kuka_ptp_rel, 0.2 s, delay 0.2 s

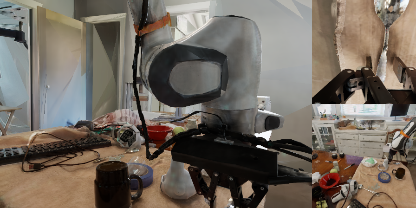R joints -27 25 4 -133 13 166 -51, 509 -201 22, 16 4 -99, -26 97 0, 34. Camera 159 -368 262, 69 72 -10, 73 -69 4

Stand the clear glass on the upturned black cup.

PTP_REL {A1 0.30, A2 -5.46, A3 -0.52, A4 -0.83, A5 -1.21, A6 -4.52, A7 1.41}
GRIP(33.6)
